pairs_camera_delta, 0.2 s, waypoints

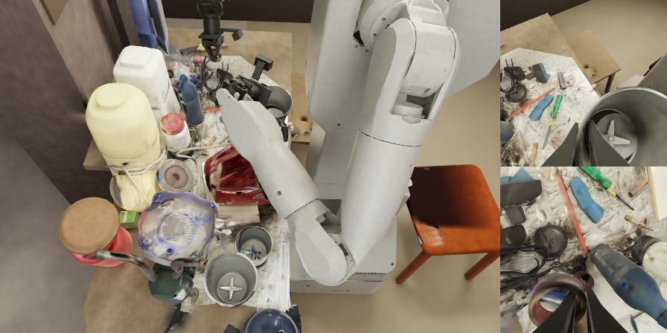R -128 -385 1375, 1 80 60, -24 59 -77, 11. L 33 -214 1124, 37 -21 90, 84 48 -24, 10. Camera 1152, 0 -54 -84

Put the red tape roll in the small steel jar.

R: position x=-1 y=+0 z=-2 rotation rx=-0.5 ry=-0.2 rz=+0.1 grip=-11 | L: position x=+3 y=-30 z=+59 rotation rx=-3.3 ry=+3.7 rz=+5.3 grip=-10
